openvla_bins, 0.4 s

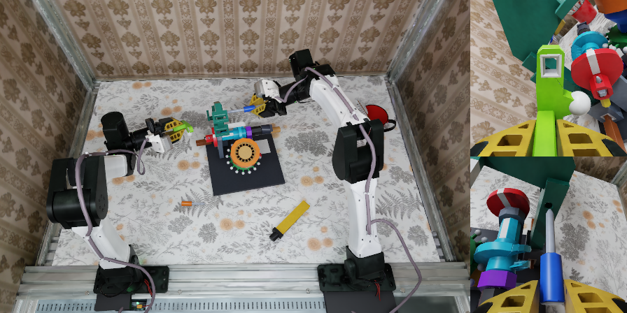R 57 -146 991, -87 28 42, -18 -95 25, 16. L -161 -86 966, 91 -33 26, 22 90 36, 12. Camera 965, -2 -50 -87

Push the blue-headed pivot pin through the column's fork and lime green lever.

128 128 128 128 128 128 0 129 129 127 129 129 129 0
